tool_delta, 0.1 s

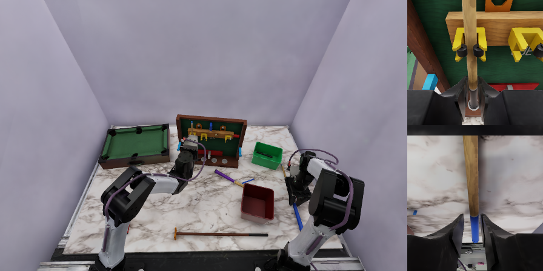R 419 820 358, 0 100 -1, 100 0 -4, 30. L -48 705 593, 11 1 99, 99 1 -11, 13. Camera 840, 1 73 68, 100 -1 0

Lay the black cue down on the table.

R500500500500500500503 L516499496500497502487
